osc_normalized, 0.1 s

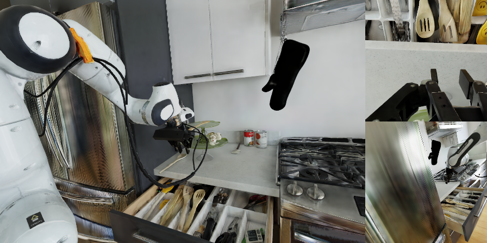R 587 -27 171, 40 0 -92, -1 100 0, 31. Camera -137 -413 454, 87 46 -17, 45 -89 -9

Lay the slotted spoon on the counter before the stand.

[-0.044, -0.022, -0.078, -0.005, 0.012, 0.006, 0.27]
